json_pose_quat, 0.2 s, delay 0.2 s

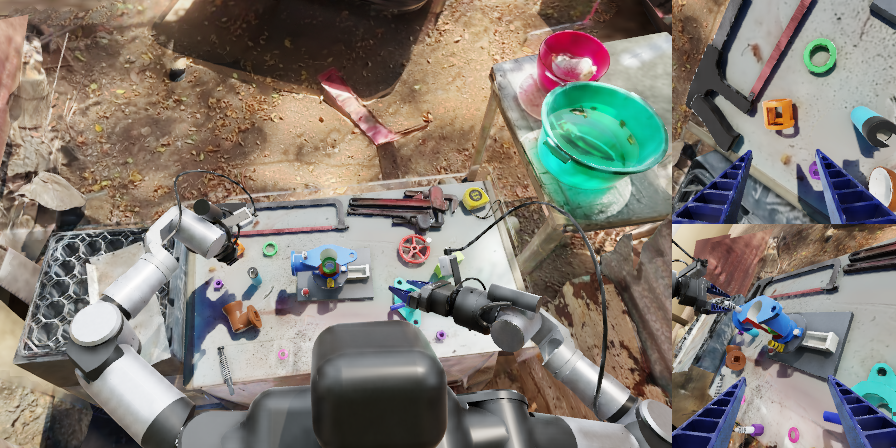R 342 -146 191, 55 71 -45, 37 -69 -63, 76. L 505 298 123, 31 -6 -95, -80 -55 -23, 60. Camera 18 17 1204, 44 -1 -90, -6 -100 -2
{"right": {"position": [0.342, -0.146, 0.191], "rotation": [0.393, -0.848, -0.056, -0.351], "gripper": 0.076}, "left": {"position": [0.505, 0.298, 0.123], "rotation": [0.047, -0.867, 0.473, -0.153], "gripper": 0.060}}

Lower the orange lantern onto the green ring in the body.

{"left": {"position": [0.509, 0.316, 0.089], "rotation": [0.052, -0.877, 0.449, -0.165], "gripper": 0.061}}
